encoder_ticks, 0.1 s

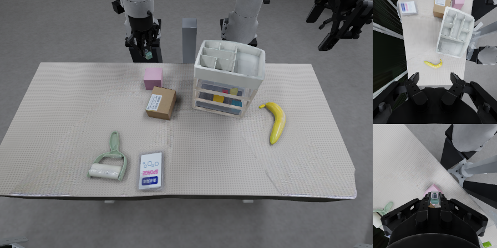R joints -12 -41 37 -171 26 131 89, 275 -178 167, -2 -8 -100, -70 71 -4, 22. L joints -1 -14 2 -119 0 105 47, 485 258 395, 0 0 -100, -100 3 0, 85. Camera 841 -27 659, -45 0 -89, 0 100 0
1909,1581,2467,100,2341,3537,3058,22,2039,1890,2065,695,2050,3246,2585,85

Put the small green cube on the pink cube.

1829,1713,2522,168,2326,3583,3100,0,2039,1890,2065,695,2050,3246,2585,85
